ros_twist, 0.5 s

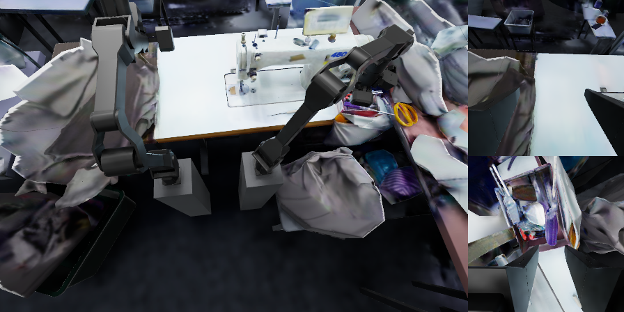R 211 -547 111, 0 -14 -99, -90 42 -6, 33. L 355 171 285, 76 0 -65, 0 -100 0, 85. Camera -237 -32 774, 36 -4 -93, -11 -99 0

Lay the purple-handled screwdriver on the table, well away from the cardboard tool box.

right_twist: {linear: {x: -0.004, y: -0.017, z: -0.008}, angular: {x: 0.03, y: 0.09, z: 0.18}}
right_gripper: {position: 0.036}
left_twist: {linear: {x: 0.000, y: 0.000, z: 0.000}, angular: {x: 0.00, y: 0.00, z: 0.00}}
left_gripper: {position: 0.085}
